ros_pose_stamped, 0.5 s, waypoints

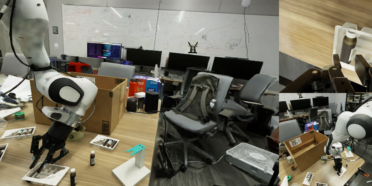R 348 93 42, -51 30 -80, 8 -92 -39, 22. Camera 27 -302 449, 95 17 -27, 20 -97 9
pose: {position: {x: 0.3483, y: 0.0928, z: 0.0416}, orientation: {x: -0.946, y: -0.090, z: 0.254, w: 0.183}}
gripper: {position: 0.0218}

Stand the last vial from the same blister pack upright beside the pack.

pose: {position: {x: 0.3546, y: 0.0940, z: 0.0307}, orientation: {x: -0.947, y: -0.089, z: 0.245, w: 0.189}}
gripper: {position: 0.0226}
